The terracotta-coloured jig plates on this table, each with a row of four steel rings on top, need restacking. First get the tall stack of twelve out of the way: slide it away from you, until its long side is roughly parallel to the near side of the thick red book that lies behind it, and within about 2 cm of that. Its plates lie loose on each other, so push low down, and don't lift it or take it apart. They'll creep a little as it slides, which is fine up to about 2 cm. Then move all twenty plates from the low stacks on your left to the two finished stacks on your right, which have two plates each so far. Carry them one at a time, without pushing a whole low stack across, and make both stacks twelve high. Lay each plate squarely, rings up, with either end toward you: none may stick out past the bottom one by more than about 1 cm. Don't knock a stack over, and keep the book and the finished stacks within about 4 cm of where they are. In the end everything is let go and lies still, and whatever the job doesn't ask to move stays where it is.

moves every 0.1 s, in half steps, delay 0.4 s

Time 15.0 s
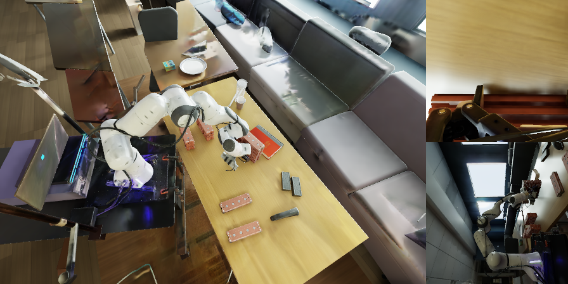C557 R554795412537588531435500576090e462652393

R542500538
R542500538
R542500538
R542502538
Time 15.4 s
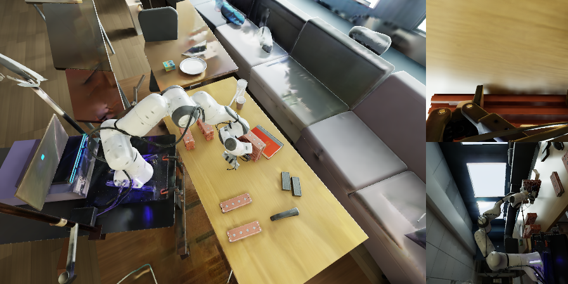C557 R556795414537588531435500576090e462653394

R541500537
R537502534
R533502530
R528502526
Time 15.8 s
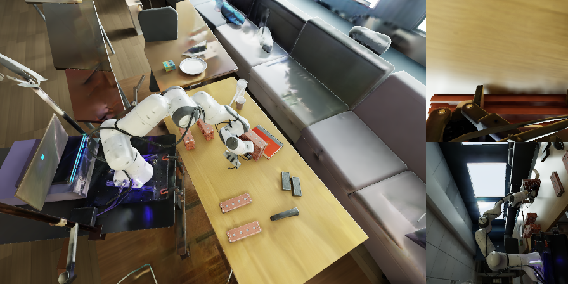C557 R559795416537588531435500576090e463655394

R527502524
R524502523
R524502523
R524500523
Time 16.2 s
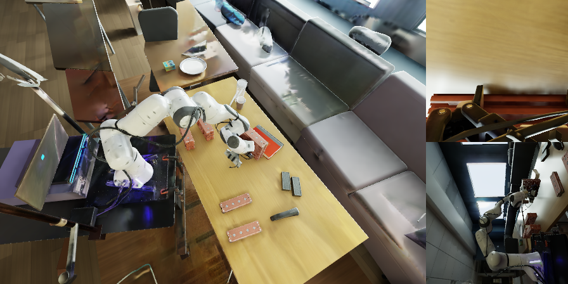C557 R560795417537588531435500576090e463656395

R524500523
R506498506
R485496490
R466476480502500499500
R447456470498498501500
R425426473491502512500
R416408480484504520500
R423414490483506519500
R423422502482516521500
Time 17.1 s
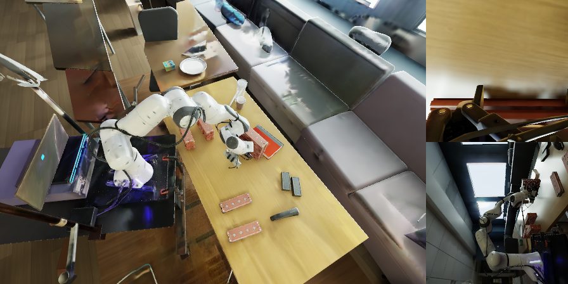C557 R557795416536588531435500576089e462653395

R436444501486516517500
R433450503484522520500
R433450507484530525500
R431446511483536530500
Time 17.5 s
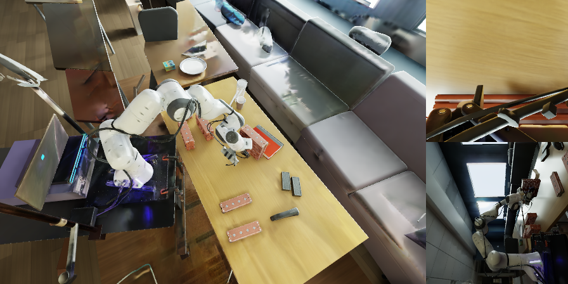C557 R550787414529592525436500577089e457645397

R431444520485542531500
R433446524487544530500
R436450524490548526500
R438452525493550524500
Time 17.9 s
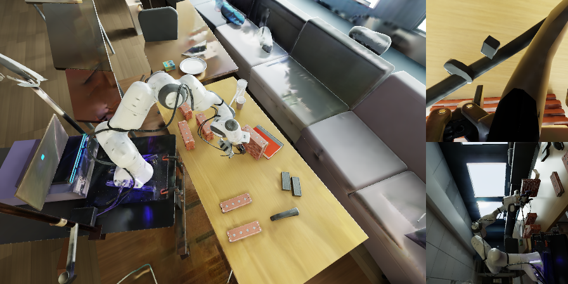C557 R541780416519597511447501585089e446639407

R440456529497552520500
R442456532499552514500
R442458535502554508500
R442458539503554505500e455456493
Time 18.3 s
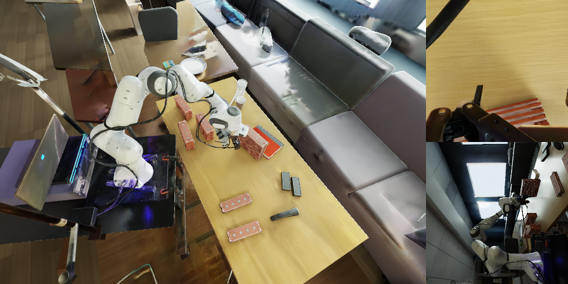C557 R532773421506600501468501595089e436636415

R438460541505554504500e456454490
R437460544506554503500
R439458543506554503500
R437458544506554503500
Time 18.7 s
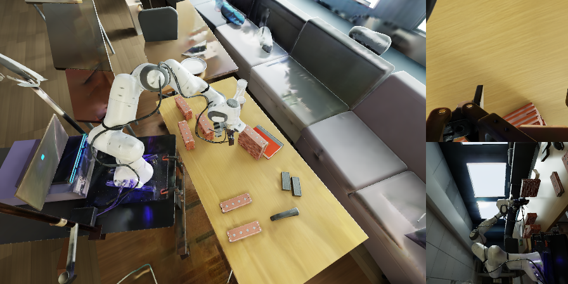C557 R525768426502600497495503600089e429634418

R437460544506556503500
R437464547505556502500
R438466548505556502500
R436466549506554503500
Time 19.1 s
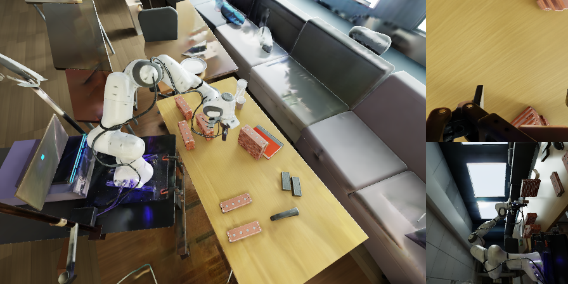C557 R518764432501600497523502597089e421630420

R435468552508554502500
R434468555508556502500
R432468558509556504500
R428470563509556504500e455468481
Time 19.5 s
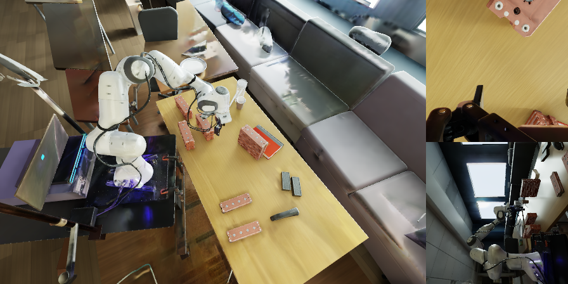C557 R510760439502600496550502587089e413628421

R423472568509554504500e455470481
R424474565509548504500
R433476553509540504500
R442480544507528505500
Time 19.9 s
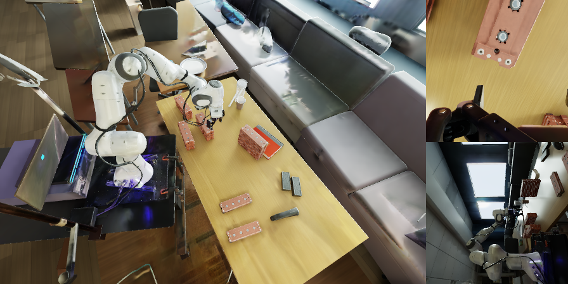C557 R502757446502600496572501569089e405626422

R451486536507520505500
R458488532507514505500
R463490528507510505500
R466490526507508505500
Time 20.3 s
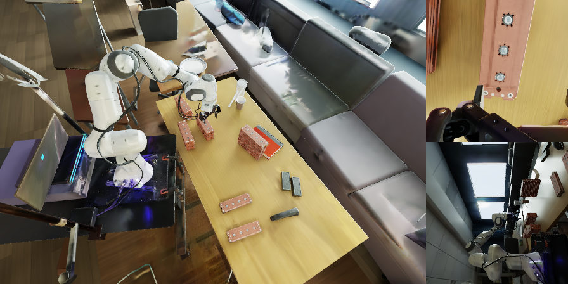C557 R494755454502600497585500553089e398625422

R474490519508506507500
R476494518508504507500
R477496517508502507500
R476500518508500507500
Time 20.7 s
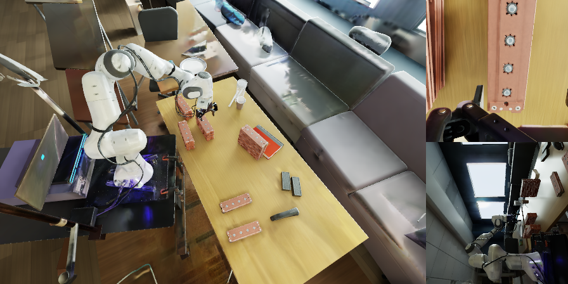C557 R489754458503600496588499547089e395625422

R473502522508500507500
R473504522508500507500
R478502522508502507500
R481500520507502505500
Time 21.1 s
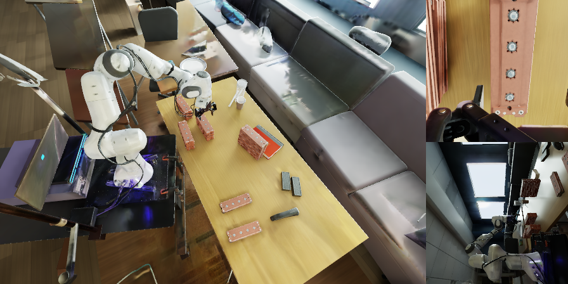C557 R487754459503600496589499545089e394625422

R485500518507502505500
R485500515507500505500
R487500514507500505500
R487498514507500505500
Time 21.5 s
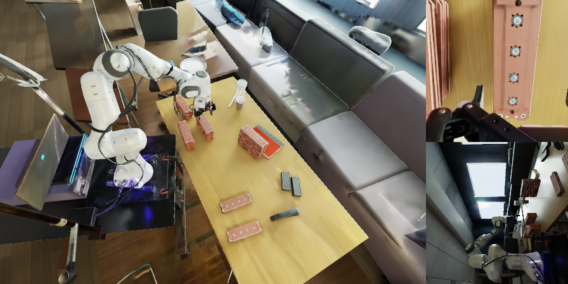C557 R486755460502600496589500545089e393625422

R491498512507500505500
R495496507506498503500
R499496503
hold
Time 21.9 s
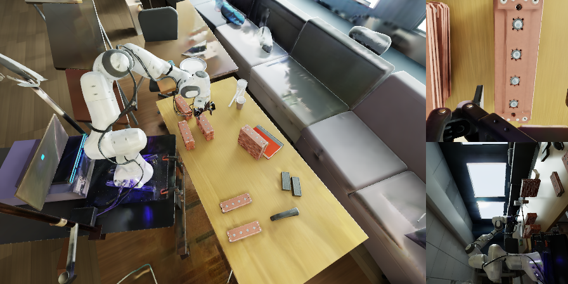C557 R485755461501600497590500544089e393625422

hold
hold
hold
hold
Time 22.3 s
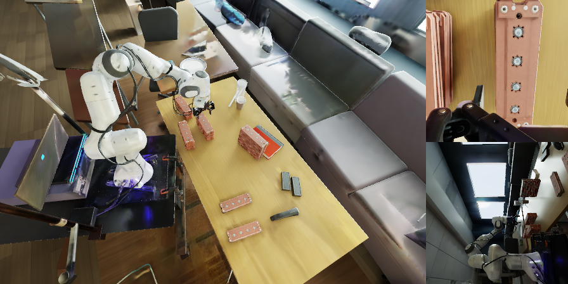C557 R484755462500600499590500544089e394624421

hold
hold
hold
hold
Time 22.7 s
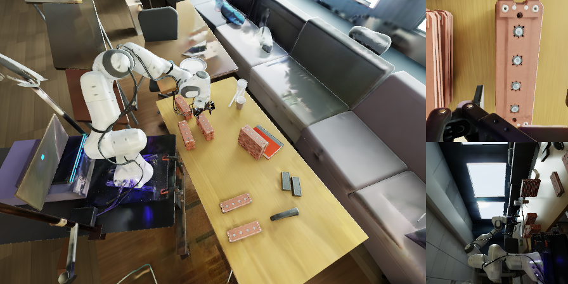C557 R484754462499600500589501545089e394623421

hold
hold
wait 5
R501522497
R501540497
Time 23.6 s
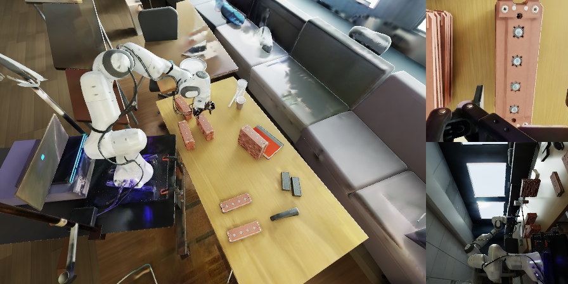C557 R484754462500600500589500545089e394624421

R500568496
R503588494
R508600493
R511580496
R513556502
R513528511
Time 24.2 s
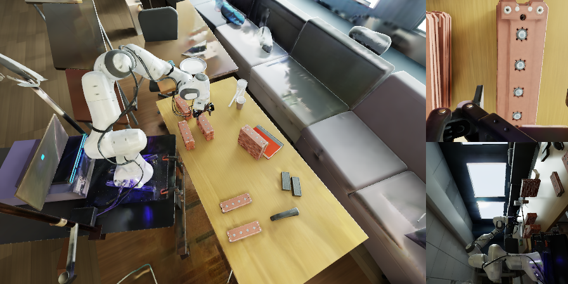C557 R483761462500600501589500545089e395626423

R510510515
R510502515
R509500511
R508502510
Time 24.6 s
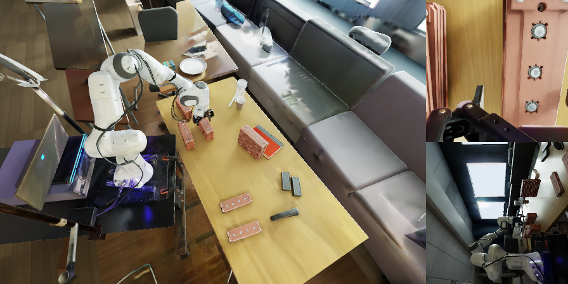C557 R483771460500600499589500545089e397631427

R507502508
R505504509
R503504505
R501504502498500501460
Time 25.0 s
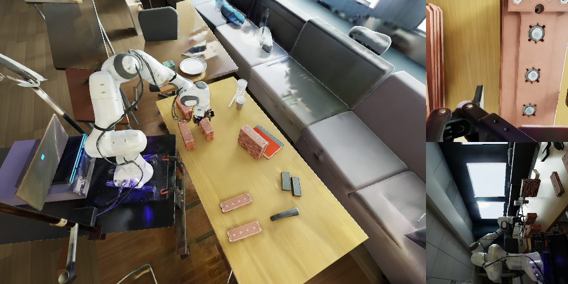C557 R483772461501600499589500545089e398632428

R498502501498500501460
R497502499498500501460
R496500500499500503460
R495500498499500503460
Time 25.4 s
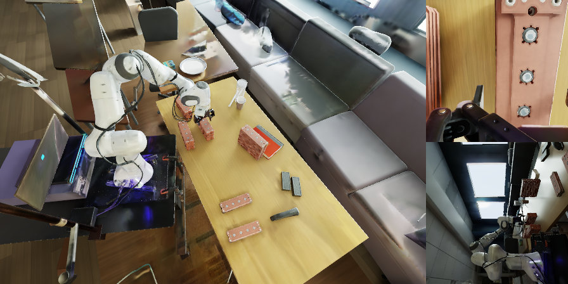C557 R484772462501600500589499545087e398633428

R497498499498500501460
R497498499498500501460
R497498499498500501460
hold
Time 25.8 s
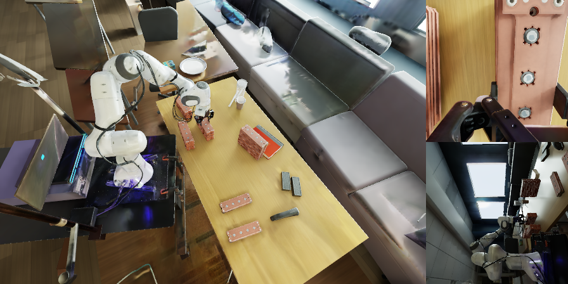C557 R484772462500600500589500545061e398633428

hold
hold
hold
R497482499
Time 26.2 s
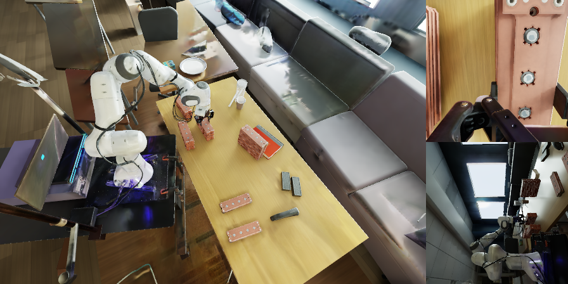C557 R484772462500600500589500545061e398633428

R499466498
R509454475e501460470
R518444451e507446459
R522448424503500501490
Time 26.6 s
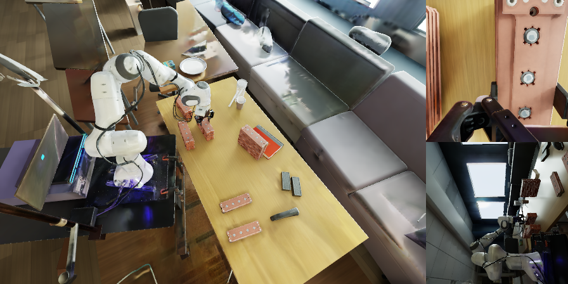C557 R484772462500600499589501546061e398633428

R521454406505498502490
R518464401505492502490
R520470400505486502490
R522476401506482499490
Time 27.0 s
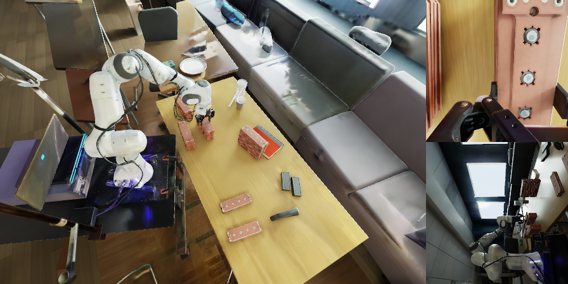C557 R487768457501600497589501546061e399631427

R524478404508480498490
R524480404507476496490
R526482403507474496490
R525482406507474496490
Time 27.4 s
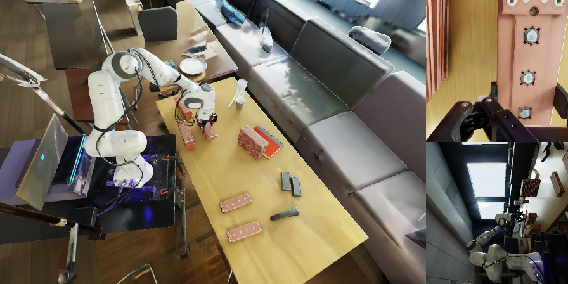C557 R491765443499600497587503550061e402626423

R527482405505472497490
R528484407505470497490e548456434
R528484407507470496490e550458433
R527486409507468496490
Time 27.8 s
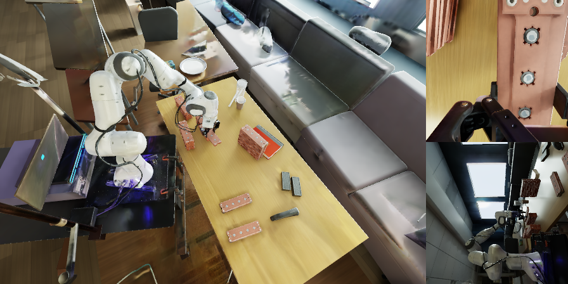C557 R495765430498600497582503558061e407624419

R527488409509468495490
R527488412506466494490
R528490414506466494490
R528492414506464494490
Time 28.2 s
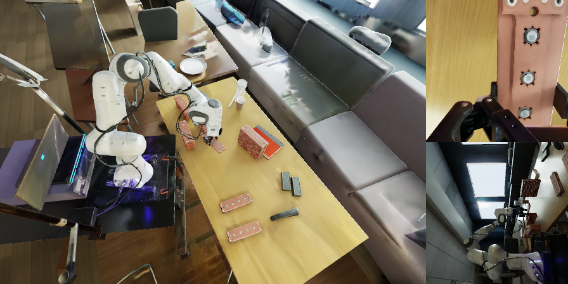C557 R499765415498600497573504568061e413621415

R528492414505464493490
R530492410505464493490
R530492410505464493490e544476432
R530492410503464494490
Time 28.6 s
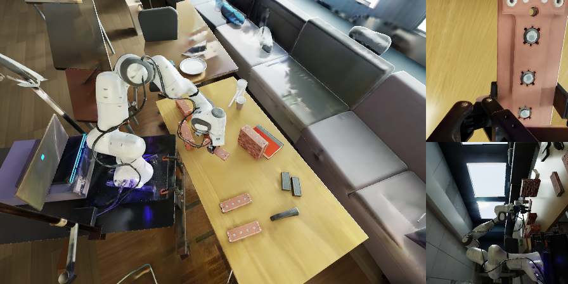C557 R504766399497600498560504580061e421620409

R531492412503464494490
R534492413505462493490
R537492415505462493490
R541492413502464492490
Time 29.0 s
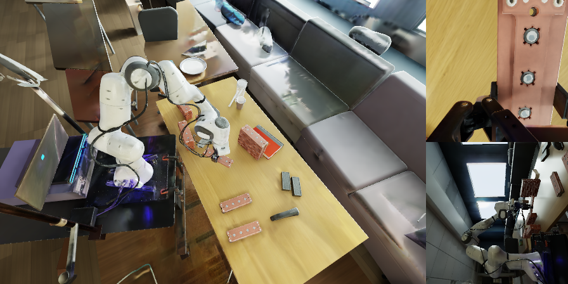C557 R508767387497600498548503588061e427620404

R543492412502464492490
R544496411502464492490
R543498409501464493490
R543502405499464494490
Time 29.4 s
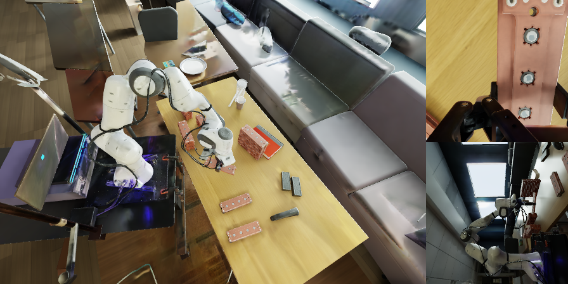C557 R511768373497600499532502595061e434619397

R543504405499464494490e541510443
R542508406497466495490e543514442
R543510405497468495490
R543510405497468495490
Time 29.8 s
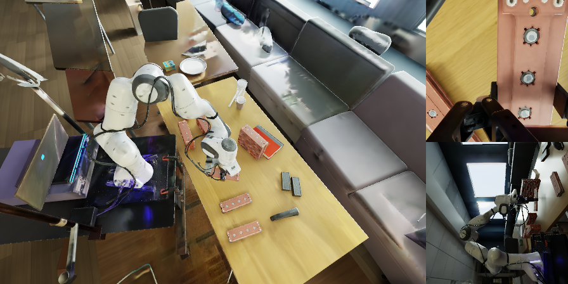C557 R516768358498600501514499599061e441620389

R545510404497468495490
R543510405498470497490
R542512406498470497490
R542512406499472498490
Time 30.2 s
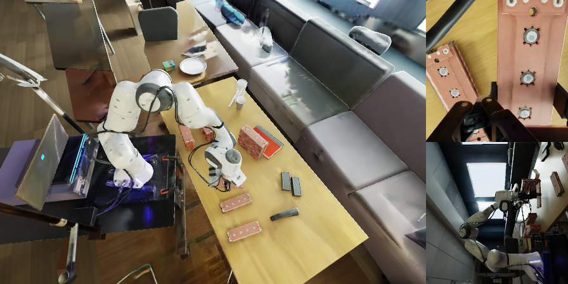C557 R521769344498600501498499600061e447622382

R542512406499474498490
R543512405499476498490
R543514405498478497490
R543516405498480497490
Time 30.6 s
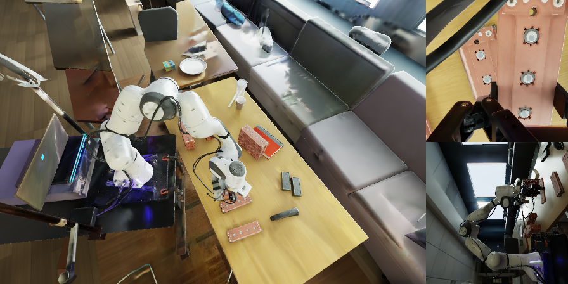C557 R525771330499600500485499599061e452626375

R541516413498482497490
R534512433499486498490
R532512443499490498490
R529510454499492498490
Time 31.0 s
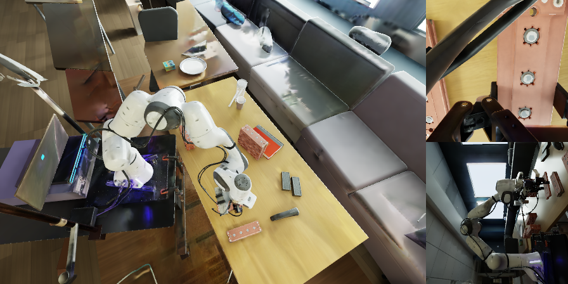C557 R530772316499600500475499597061e457631368

R527508458498494497490e513520465
R524506461498494497490e509516467
R522504465
R519504469
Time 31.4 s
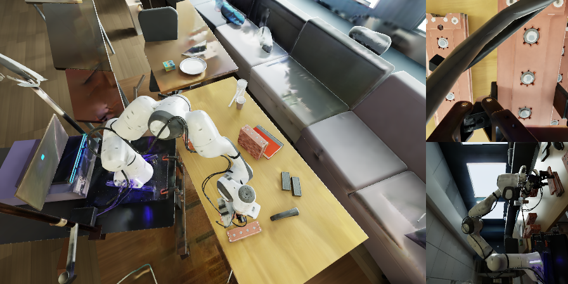C557 R533774308499600501472499596061e461634364

R518504474
R517504477
R517506477
R515504478
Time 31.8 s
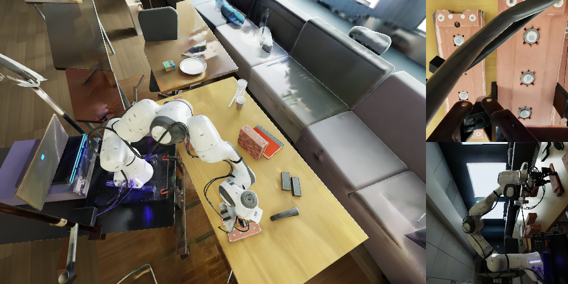C557 R535776302499600500471499596061e462637360

R513502482
R511500487
R509498491
R510498492
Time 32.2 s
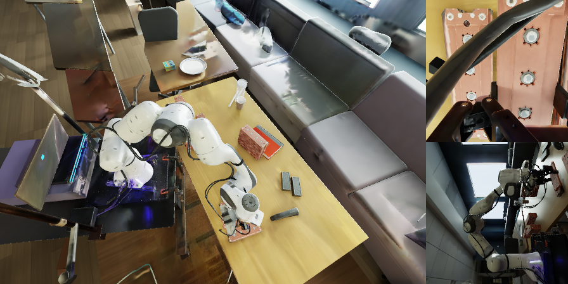C557 R536777300499600500471499596061e463639359

R508498493
R506498494
R503498496
hold
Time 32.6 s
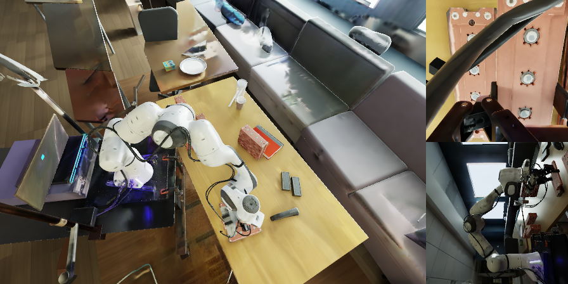C557 R537777299499600500470499595061e464640358

hold
hold
R507500487
R510500474
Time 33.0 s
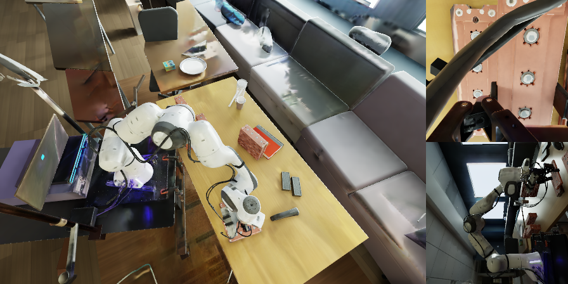C557 R537777298500600500469499595061e464640357

R520508454
R526518444
R526526444
R525528454
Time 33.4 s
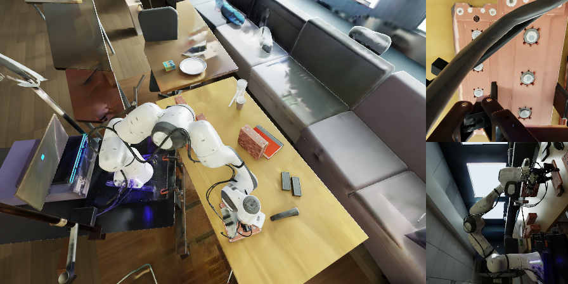C557 R538776298500600500469500595061e464640356

R518524471
R515526485
R510526494
R508526498
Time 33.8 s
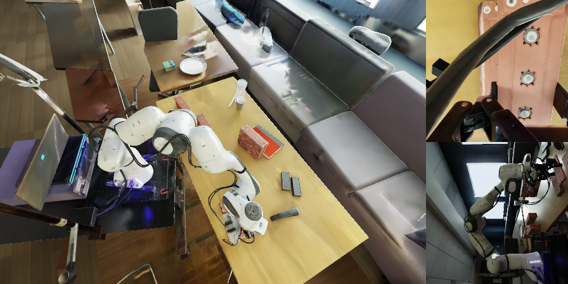C557 R541778289502600499469502595061e465644352

R506524499
R506520499
R504520500
R503520501
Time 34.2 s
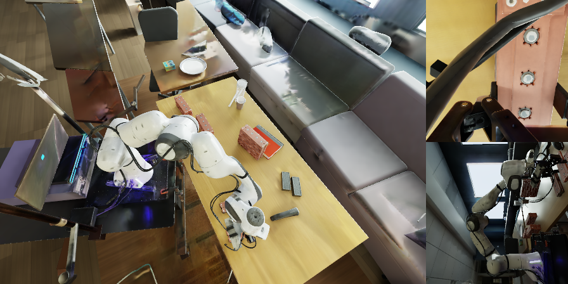C557 R543781286502600498469502595061e467648350

R502520503
R500516504
R501512506
R501508506
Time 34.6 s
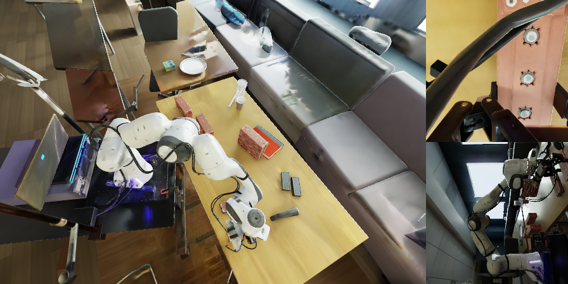C557 R543783285502600498469502595061e468650349

R501504506
R501504506
R500504504
R501504502
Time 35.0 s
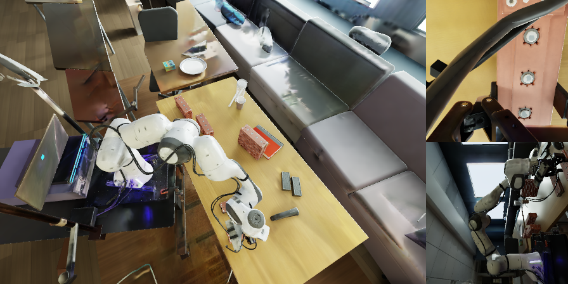C557 R543785285501600498469502595061e468652349

R501502502
hold
hold
hold
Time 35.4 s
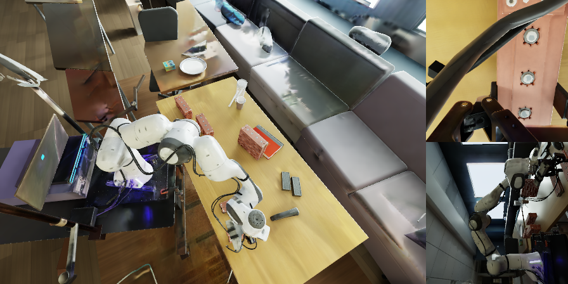C557 R543785286500600499468501595061e468652348

hold
hold
hold
R497506499
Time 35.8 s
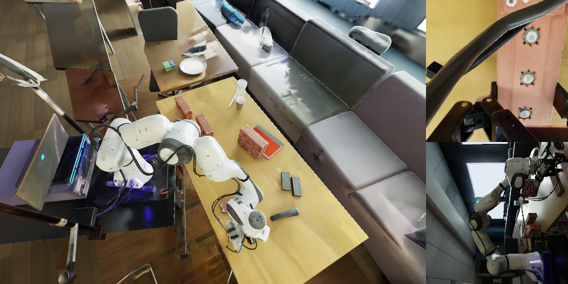C557 R544786286500600500469500595061e468653348

R497514499500502500490
R499514498
R499510498
R502506499498500501514
R503504498500500500512
R503504498500500500512
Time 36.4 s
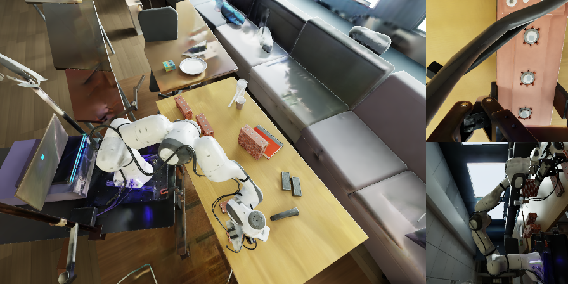C557 R543787286500600501470500595061e468653348

R501504497498500501505
R497506499
R496506500
R497504499
